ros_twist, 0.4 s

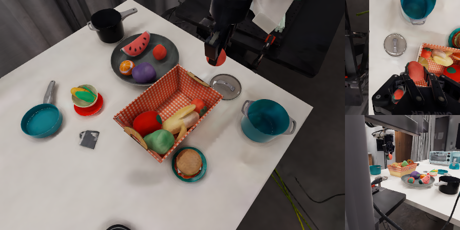R 454 13 187, 1 2 -100, 100 2 1, 39. Camera 811 119 550, -37 -26 -89, -56 83 0

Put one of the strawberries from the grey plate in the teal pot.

twist: {linear: {x: 0.017, y: 0.143, z: -0.036}, angular: {x: 0.01, y: 0.00, z: -0.09}}
gripper: {position: 0.000}
